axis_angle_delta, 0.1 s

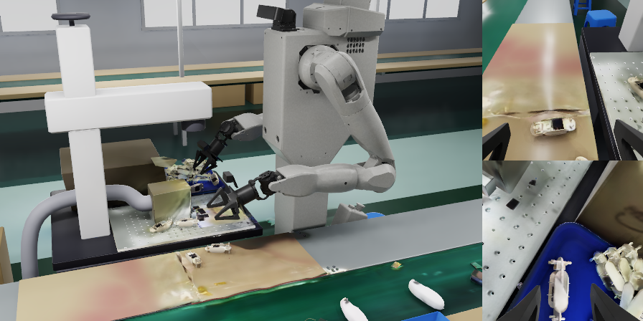R 360 -239 104, 69 7 -72, 43 -84 33, 42. L 443 232 136, 93 -2 -36, -3 -100 -1, 89. Camera 898 1690 870, -33 -88 -34, -94 35 0

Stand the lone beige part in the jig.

right position: 0.0 -0.2 -1.2; rotation: -0.59 -0.70 -0.41 0.1; gripper: 4.3
left rotation: 0.53 -0.11 0.84 0.1
